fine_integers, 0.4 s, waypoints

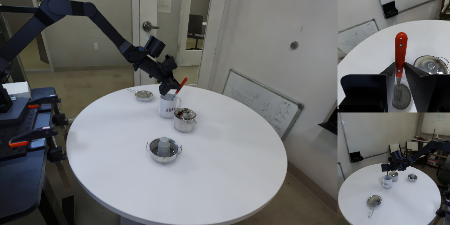R 625 37 161, 82 -12 -56, -27 -94 -20, 13. Camera 313 -634 465, 33 79 -51, 94 -34 7
62464,3713,16085,-26841,5280,-14450,1306

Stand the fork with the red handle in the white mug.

62187,3882,14521,-26868,5319,-14403,0
